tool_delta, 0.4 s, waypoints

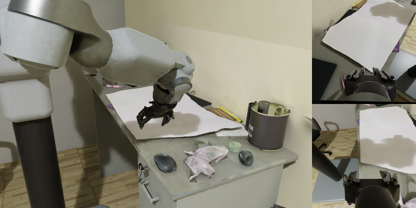R -17 416 841, -22 79 57, 94 1 34, 78. L -262 426 1469, 47 82 -33, -57 0 -82, 30. Camera 516, 0 37 93, 100 1 0

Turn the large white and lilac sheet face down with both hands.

R591474604504516499501 L576596574468492544501
